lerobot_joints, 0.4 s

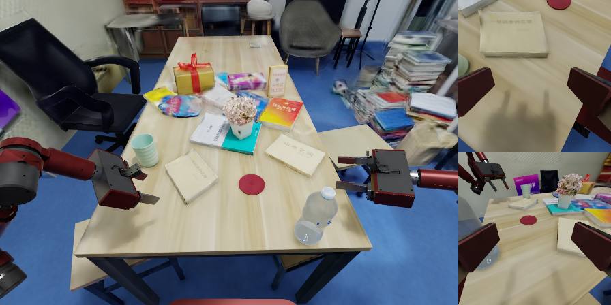R joints 121 -46 -99 -91 108 72 -56, 497 -310 141, 36 89 -29, 93 -38 0, 92. L joints -118 -68 134 -140 -39 100 -15, 466 240 111, 32 -48 -82, -83 -56 0, 91. Torso joints 430. Base. Head 0 45. Camera 97 0 613, 71 1 -70, 1 -100 -1
{"right_j1.pos": 121.2, "right_j2.pos": -46.2, "right_j3.pos": -98.8, "right_j4.pos": -90.5, "right_j5.pos": 108.3, "right_j6.pos": 72.2, "right_j7.pos": -55.9, "right_grip.pos": 100, "left_j1.pos": -117.5, "left_j2.pos": -67.6, "left_j3.pos": 134.0, "left_j4.pos": -139.8, "left_j5.pos": -39.1, "left_j6.pos": 100.1, "left_j7.pos": -15.1, "left_grip.pos": 99, "t1.pos": 430.4, "forward.pos": 0.0, "left.pos": 0.0, "turn_left.pos": 0.0, "pan.pos": 0.0, "tilt.pos": 44.7}

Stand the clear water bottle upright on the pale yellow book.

{"right_j1.pos": 116.6, "right_j2.pos": -41.7, "right_j3.pos": -94.9, "right_j4.pos": -93.2, "right_j5.pos": 118.9, "right_j6.pos": 83.1, "right_j7.pos": -61.2, "right_grip.pos": 100, "left_j1.pos": -117.5, "left_j2.pos": -67.6, "left_j3.pos": 134.0, "left_j4.pos": -139.8, "left_j5.pos": -39.1, "left_j6.pos": 100.1, "left_j7.pos": -15.1, "left_grip.pos": 99, "t1.pos": 430.4, "forward.pos": 0.0, "left.pos": 0.0, "turn_left.pos": 0.0, "pan.pos": 0.0, "tilt.pos": 44.6}
